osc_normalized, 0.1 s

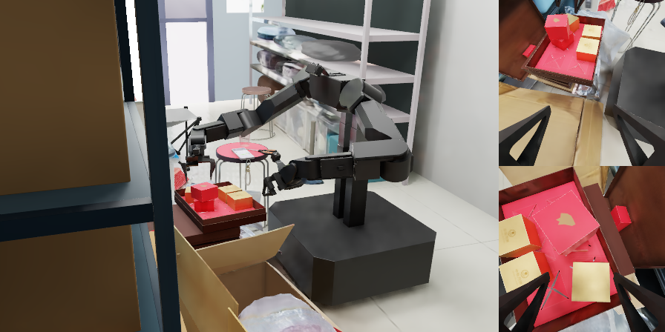R 559 -126 100, 15 56 -81, 96 -29 -3, 99. L 366 248 165, 24 -65 -72, -94 -33 -2, 99. Camera 989 1685 829, -32 -88 -34, -94 34 0

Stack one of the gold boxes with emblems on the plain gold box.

[-0.074, 0.040, 0.029, 0.011, -0.005, 0.032, -1.00, 0.000, 0.000, 0.000, 0.000, 0.000, 0.000, -0.99]
